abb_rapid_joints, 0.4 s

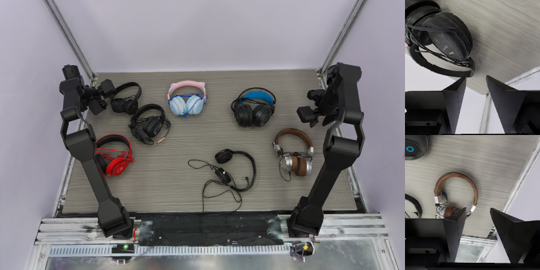R joints -16 118 109 -87 2 -25, 352 -414 139, -12 0 -99, 16 -99 -2, 45. L joints 23 140 120 -44 21 174, 556 469 65, 52 -17 -84, -30 88 -37, 38. Camera -171 9 960, 51 2 -86, 0 -100 -2
T_ROB_R: MoveAbsJ [-16.2,118.1,108.9,-87.2,1.6,-25.4], vmax, fine, tool0;
T_ROB_R: g_MoveTo 45.2;
T_ROB_L: MoveAbsJ [22.6,139.9,120.5,-43.9,21.2,173.6], vmax, fine, tool0;
T_ROB_L: g_MoveTo 37.9;

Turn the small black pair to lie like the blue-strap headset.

T_ROB_R: g_MoveTo 45.0;
T_ROB_L: MoveAbsJ [23.8,134.9,115.7,-43.0,22.1,174.6], vmax, fine, tool0;
T_ROB_L: g_MoveTo 37.7;
